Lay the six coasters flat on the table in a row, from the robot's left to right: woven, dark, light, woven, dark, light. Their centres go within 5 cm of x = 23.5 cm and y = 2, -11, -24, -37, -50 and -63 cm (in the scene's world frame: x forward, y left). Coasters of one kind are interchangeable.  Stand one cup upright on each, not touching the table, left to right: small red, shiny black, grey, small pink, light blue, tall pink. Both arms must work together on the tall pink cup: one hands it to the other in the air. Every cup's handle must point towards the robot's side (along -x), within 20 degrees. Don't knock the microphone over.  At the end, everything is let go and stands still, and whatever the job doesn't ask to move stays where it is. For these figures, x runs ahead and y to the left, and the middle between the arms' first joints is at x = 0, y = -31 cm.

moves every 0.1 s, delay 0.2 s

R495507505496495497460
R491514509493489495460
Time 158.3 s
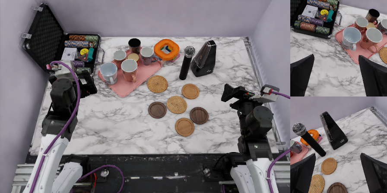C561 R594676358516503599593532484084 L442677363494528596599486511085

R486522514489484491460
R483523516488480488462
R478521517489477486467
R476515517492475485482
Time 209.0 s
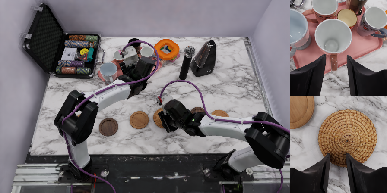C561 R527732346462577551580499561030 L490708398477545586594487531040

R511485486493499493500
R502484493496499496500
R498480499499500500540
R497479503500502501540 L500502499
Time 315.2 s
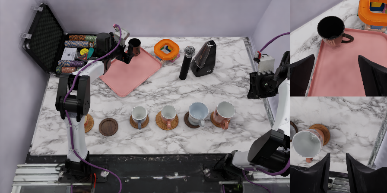C561 R613689358492588547598498519030 L480711434555537575579507439083

L516498534500495497500
L514499528500495498500
L509500518499495498500
L509499515500495499500
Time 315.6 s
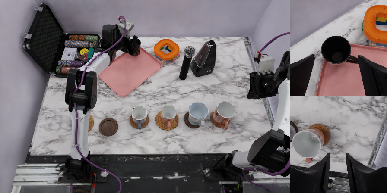C561 R613689358492588547598498519030 L486710447555535576579505440083

L509498514500495499500
L509496515501495499500
L509497514501495499500
L508499512501495499500
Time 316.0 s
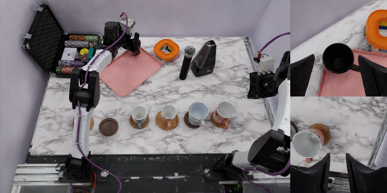C561 R613689358492588547598498519030 L487711451555535576580504440083

L507498512501495499500
L507498512501495498500
L507497512501495498500
L506497509501496499500
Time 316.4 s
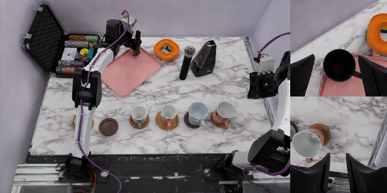C561 R613689358492588547598498519030 L489711454555535576580504440083

L506497506502496499500
L505497504502496499500
L505496504502496499500
L505496504502496499500
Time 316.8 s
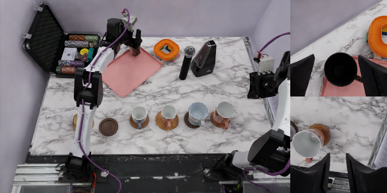C561 R613689358492588547598498519030 L489711456555535576580503440083

L505496504502496499500
L504496504502496499500
L503496503502497500500
L500496504502498500500
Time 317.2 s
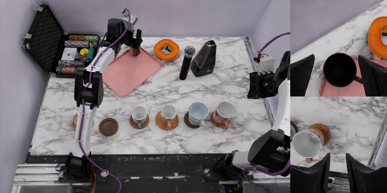C561 R613689358492588547598498519030 L490711456554535576581502442083

L498496504
L497496503
L498497502
L498498501
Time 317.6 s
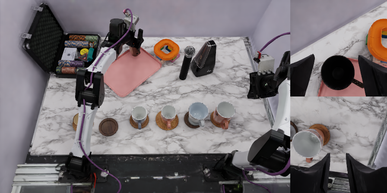C561 R613689358492588547598498519030 L491711456552535578582503443083

L498498500
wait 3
L499501499497495501500
L498503499494490502500
L497504500492486503500
L497507498490485503500
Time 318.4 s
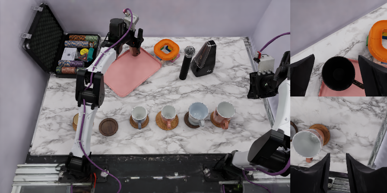C561 R613689358492588547598498519030 L491710457551534579583503445083

L499512496490488503500
L499519494489491503500
L497521494491494503500
L496519495492496502500
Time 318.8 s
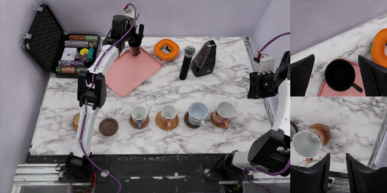C561 R613689358492588547598498519030 L491707458541537583589503454083

L497515495494498502500
L499513495495499501500
L500513496496499501500
L501513497497500501500
